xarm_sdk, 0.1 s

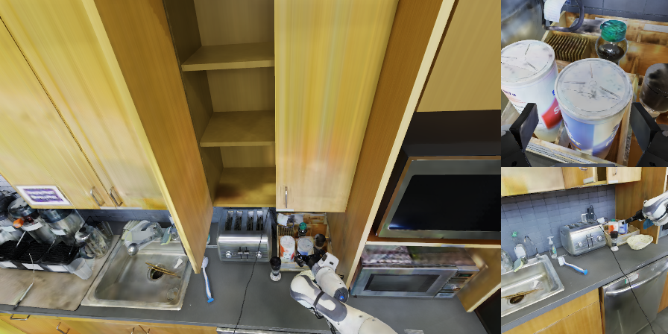R 712 -126 180, 86 25 -45, 27 -96 -2, 87. Camera -2 37 1286, 79 9 -61, 6 -100 -7
arm.set_servo_cartesian([711.6, -126.2, 179.8, -177.7, -63.5, 13.4])
arm.set_gripper_position(842)

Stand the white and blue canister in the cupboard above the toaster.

arm.set_servo_cartesian([731.8, -125.5, 167.5, -180.1, -63.8, 16.1])
arm.set_gripper_position(848)
